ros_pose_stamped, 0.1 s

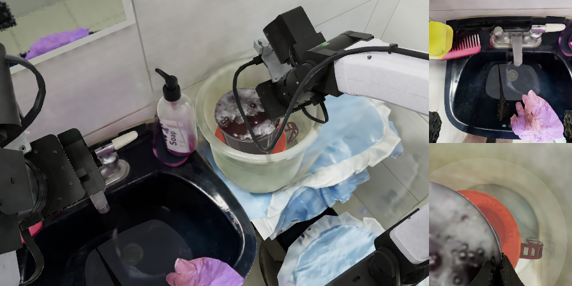R 351 -234 192, 41 -4 -91, -9 -100 0, 5. L 275 175 421, 46 1 -89, -1 -100 -2, 94. Camera 26 97 825, 42 -26 -87, -52 -85 0
right_pose: {position: {x: 0.3510, y: -0.2338, z: 0.1924}, orientation: {x: 0.976, y: -0.044, z: 0.212, w: 0.011}}
right_gripper: {position: 0.0052}
left_pose: {position: {x: 0.2754, y: 0.1746, z: 0.4214}, orientation: {x: -0.972, y: 0.007, z: -0.236, w: 0.007}}
left_gripper: {position: 0.0940}

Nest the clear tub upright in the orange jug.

right_pose: {position: {x: 0.3518, y: -0.2356, z: 0.1621}, orientation: {x: 0.972, y: -0.048, z: 0.230, w: 0.030}}
right_gripper: {position: 0.0003}
left_pose: {position: {x: 0.2753, y: 0.1747, z: 0.4215}, orientation: {x: -0.972, y: 0.007, z: -0.236, w: 0.007}}
